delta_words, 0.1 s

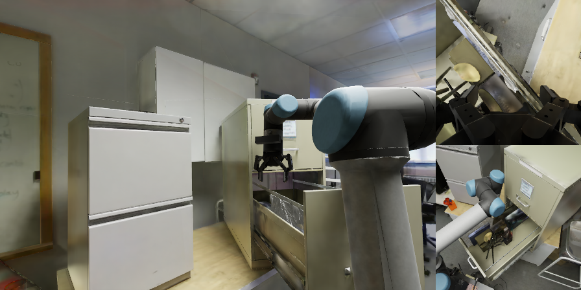R 207 118 809, -9 97 -21, -85 3 52, 85. Camera 539, 0 -3 100, 100 2 0

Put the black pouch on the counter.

R right 120 up 3 away 38 tipnear 1 cw 15 tipleft 2 open 1
